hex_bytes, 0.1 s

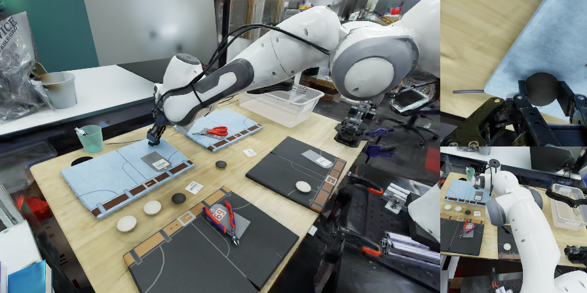R -214 445 675, -39 91 16, -29 5 -96, 38. Camera 481, 4 56 83, 100 -7 0

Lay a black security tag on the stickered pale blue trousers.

800800800800800800FFD
